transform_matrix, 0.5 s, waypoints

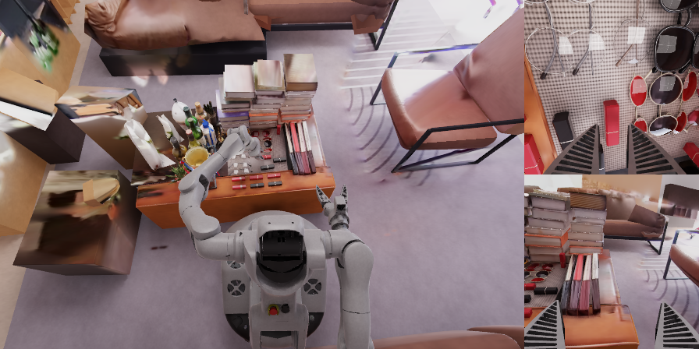R 342 -277 203, 93 -4 -36, -3 -100 4, 119. L 624 49 55, 23 -32 -92, 97 7 22, 34. Camera -192 44 1383, 46 0 -89, -2 -100 -1
right matrix: 0.361 -0.026 0.932 0.342 0.028 -0.999 -0.039 -0.277 0.932 0.040 -0.360 0.203; gripper: 0.119
left matrix: 0.009 0.974 0.228 0.624 0.944 0.067 -0.324 0.049 -0.330 0.218 -0.918 0.055; gripper: 0.034

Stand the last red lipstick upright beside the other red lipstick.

left matrix: 0.012 0.973 0.228 0.627 0.943 0.065 -0.325 0.047 -0.332 0.219 -0.918 0.024; gripper: 0.036
